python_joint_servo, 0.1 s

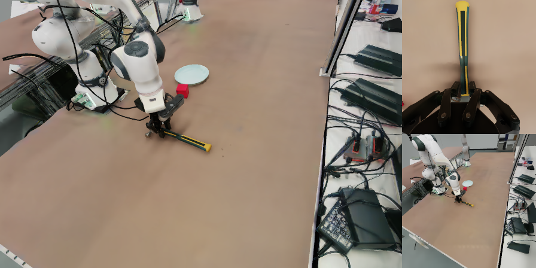R joints 5 12 -16 -149 13 159 -17, 415 -94 22, -2 1 -100, -8 -100 -1, 25. Camera 848 -537 646, -34 57 -75, 91 41 -11
arm.servo_j([0.084, 0.216, -0.276, -2.604, 0.228, 2.770, -0.305])
arm.gripper.move(0.025)

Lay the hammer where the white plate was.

arm.servo_j([0.072, 0.241, -0.267, -2.580, 0.227, 2.795, -0.306])
arm.gripper.move(0.000)
